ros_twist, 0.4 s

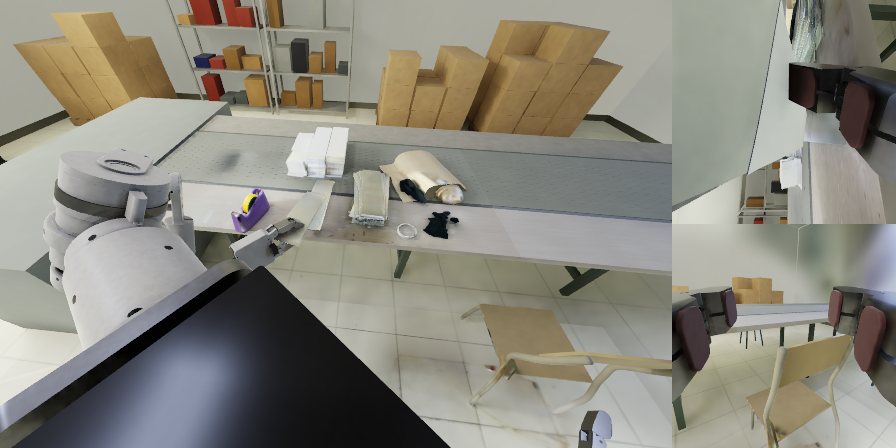R 457 -411 166, 99 2 13, 2 -100 1, 101. L 441 565 100, 100 -9 -1, -1 -1 -100, 13. Base. Head 42 46. Camera 46 40 782, 52 46 -72, 67 -74 2

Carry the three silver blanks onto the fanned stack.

right_twist: {linear: {x: 0.000, y: 0.000, z: 0.000}, angular: {x: 0.00, y: 0.00, z: 0.00}}
right_gripper: {position: 0.101}
left_twist: {linear: {x: 0.004, y: 0.002, z: 0.042}, angular: {x: 0.00, y: 0.00, z: 0.02}}
left_gripper: {position: 0.014}
cmd_vel: {linear: {x: 0.000, y: 0.000}, angular: {z: 0.000}}
head: {pan: 0.00, tilt: 0.00}
